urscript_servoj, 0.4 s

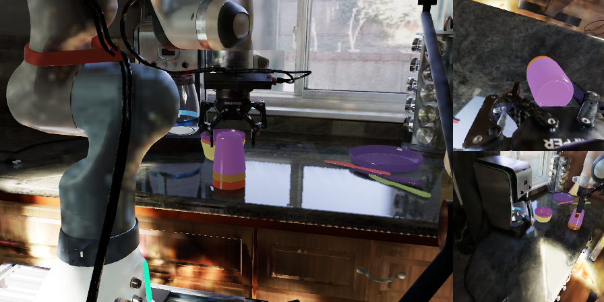R joints -1 -13 -13 -150 -5 138 -25, 410 -99 89, -1 -1 -100, -26 97 0, 88. Camera -612 -371 391, 92 26 -28, 27 -96 0
servoj([-0.0111, -0.2308, -0.2308, -2.6138, -0.0928, 2.4058, -0.4408])
rq_move(0)

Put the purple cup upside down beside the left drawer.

servoj([-0.0100, -0.2452, -0.2302, -2.6360, -0.0896, 2.4198, -0.4418])
rq_move(153)
